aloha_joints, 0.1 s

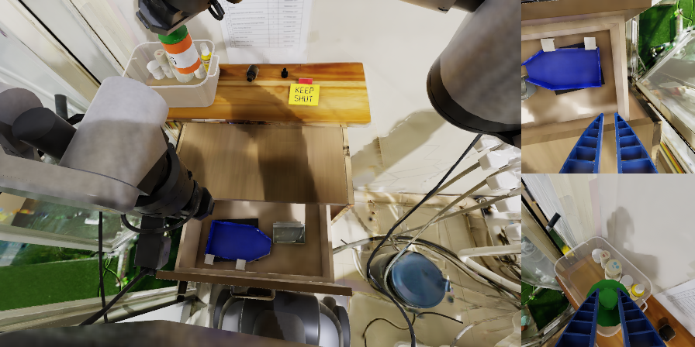R joints -114 -19 77 -52 85 -45 102, 541 230 191, 47 60 -65, 78 -62 0, 22. L joints -105 72 -99 -141 -91 -72 2, 231 192 0, 1 13 -99, 4 99 13, 14. Camera 135 -10 444, 39 13 -91, 10 -99 -9
[-1.825, 1.262, -1.724, -2.463, -1.596, -1.263, 0.033, 0.13, -1.993, -0.325, 1.348, -0.905, 1.482, -0.782, 1.785, 0.21]

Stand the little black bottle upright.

[-1.825, 1.262, -1.724, -2.463, -1.596, -1.263, 0.033, 0.13, -1.982, -0.289, 1.311, -0.864, 1.527, -0.788, 1.789, 0.00]
